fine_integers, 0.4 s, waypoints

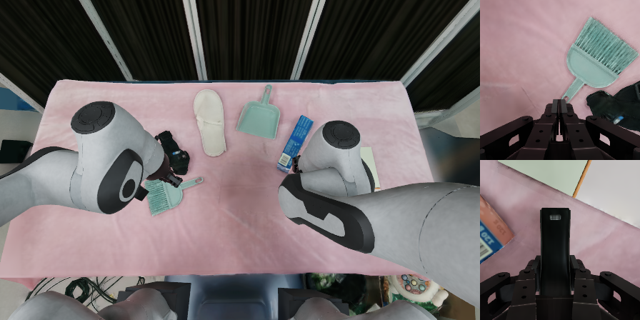R 385 -191 100, 0 0 -100, -88 -47 0, 27. L 354 182 184, 1 -14 -99, 52 84 -11, 1. Camera 147 -9 856, 38 1 -93, 5 -100 1
38492,-19063,10022,-26945,16151,-42,2699,35424,18167,18366,8387,29705,-1983,135

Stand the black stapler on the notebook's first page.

34305,-35158,10508,-25077,18917,-16,1505,35387,18159,18333,8390,29705,-1982,24
